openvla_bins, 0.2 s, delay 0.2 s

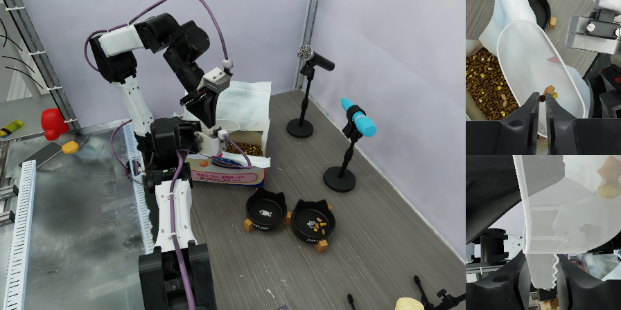R -147 -81 820, 15 -57 81, 12 82 56, 26. L -55 -85 789, 54 81 22, -62 56 -55, 5. Camera 843, 0 -70 -72

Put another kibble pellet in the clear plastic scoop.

128 128 128 128 128 128 0 128 128 128 129 128 128 0
